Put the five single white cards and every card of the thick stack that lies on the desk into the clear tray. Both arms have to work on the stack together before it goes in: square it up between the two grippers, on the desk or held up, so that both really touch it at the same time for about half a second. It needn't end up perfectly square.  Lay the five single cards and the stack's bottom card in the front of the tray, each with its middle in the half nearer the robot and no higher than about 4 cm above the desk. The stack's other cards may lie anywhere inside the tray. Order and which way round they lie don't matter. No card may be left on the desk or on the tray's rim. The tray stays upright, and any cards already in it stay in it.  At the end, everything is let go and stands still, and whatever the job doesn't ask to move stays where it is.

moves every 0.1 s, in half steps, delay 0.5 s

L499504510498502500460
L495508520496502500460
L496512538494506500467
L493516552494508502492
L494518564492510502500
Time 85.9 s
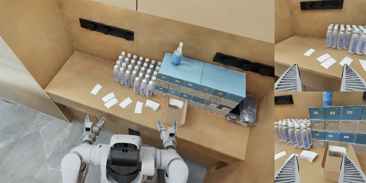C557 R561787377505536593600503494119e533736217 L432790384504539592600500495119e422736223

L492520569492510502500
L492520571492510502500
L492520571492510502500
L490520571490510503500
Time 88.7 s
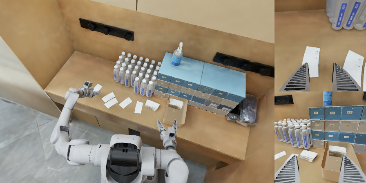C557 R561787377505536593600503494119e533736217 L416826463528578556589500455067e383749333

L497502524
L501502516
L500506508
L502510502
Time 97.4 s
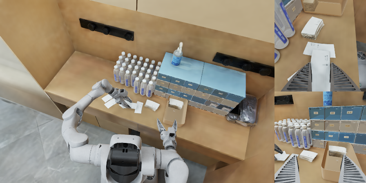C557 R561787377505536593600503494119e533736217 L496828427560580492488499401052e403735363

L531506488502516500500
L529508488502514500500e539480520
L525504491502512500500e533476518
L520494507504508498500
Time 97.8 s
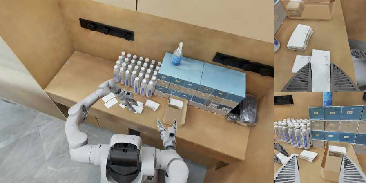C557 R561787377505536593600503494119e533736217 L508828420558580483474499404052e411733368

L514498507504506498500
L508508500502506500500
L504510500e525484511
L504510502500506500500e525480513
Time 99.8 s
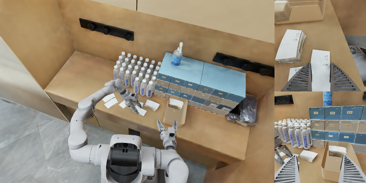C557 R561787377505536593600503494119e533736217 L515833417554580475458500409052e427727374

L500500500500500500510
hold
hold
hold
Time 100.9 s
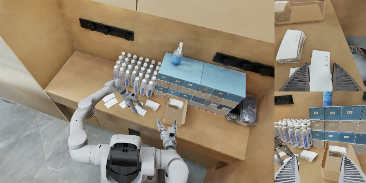C557 R561787377505536593600503494119e533736217 L515832417555580475458500409066e426727374

L447506527496460506500
L446506529498460506500
L448506529498460506500
L445510523496462506500
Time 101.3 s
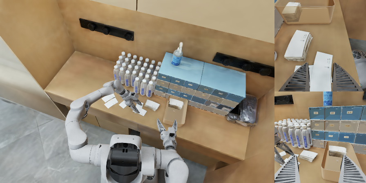C557 R561787377505536593600503494119e533736217 L514828419557581485474500404066e415725372

L447510523498462506500
L447510523498460506500
L447512519496462506500
L447512519496462506500
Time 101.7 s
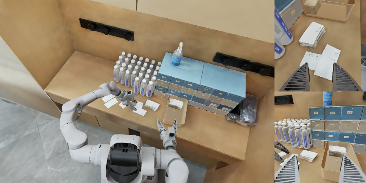C557 R561787377505536593600503494119e533736217 L506828425557582500501499400066e404724368

L451512519496464506500
L455514513496468506500
L464514506496476504500e493528484
L472516502496480504500e497530486
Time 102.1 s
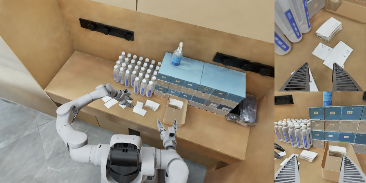C557 R561787377505536593600503494119e533736217 L498827432554583515527499404066e397726364

L480522497496480504500
L484520497496482504500
L486516495496486502500
L492512494498492502500
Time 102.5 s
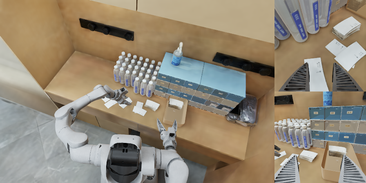C557 R561787377505536593600503494119e533736217 L490827437547585526550499413066e394729360

L494514494498492502500
L498514494498492502500e502500502
L498518492498492502500e502498504
L494510506500490502500
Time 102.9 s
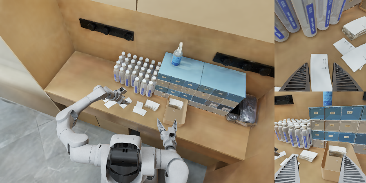C557 R561787377505536593600503494119e533736217 L486829439541586531561500421066e394733358

L494506506500492500500
L498508496
L496508496
L496504498
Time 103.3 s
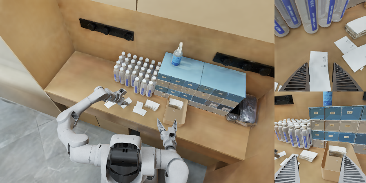C557 R561787377505536593600503494119e533736217 L485831438538586532565499424066e395735358

L496504498
L498502498
hold
hold
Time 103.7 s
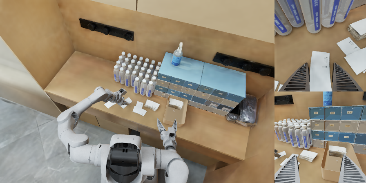C557 R561787377505536593600503494119e533736217 L485832439537586534568500427066e395736357

L496506498
L494508498
L494510498
L496510500500502500500
L498506500e496488504
L498498504e496488504
L500500500
L500500500
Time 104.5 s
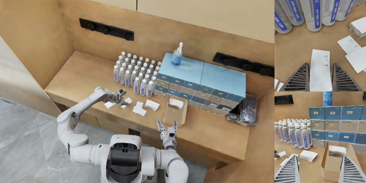C557 R561787377505536593600503494119e533736217 L484833438537587534568500427066e395736357

L508500494
L508494498
L506494502
L504496500
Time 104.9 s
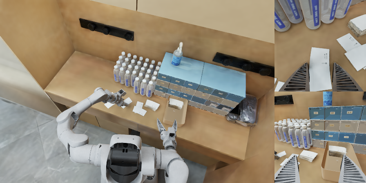C557 R561787377505536593600503494119e533736217 L483834438537587533568499426067e395736357

L504496502
L502498502
hold
hold
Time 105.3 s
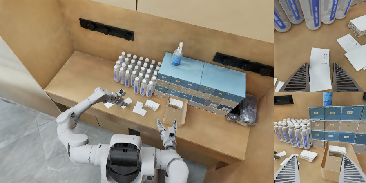C557 R561787377505536593600503494119e533736217 L484834437537587533568499426067e395736357

hold
hold
L500502500
hold
Le502492506
Le502492506
L498496506
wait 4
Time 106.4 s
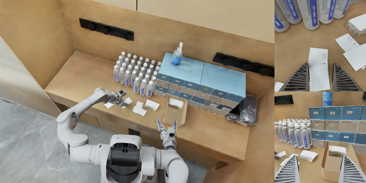C557 R561787377505536593600503494119e533736217 L485834437537587533567499426067e395736357

hold
hold
L500502502
hold
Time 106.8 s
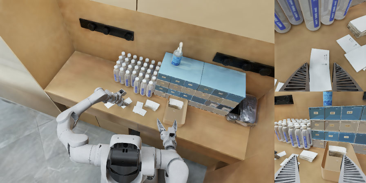C557 R561787377505536593600503494119e533736217 L484834437537587534568500426067e395736357

Le502492506
Le502492506
hold
hold
hold
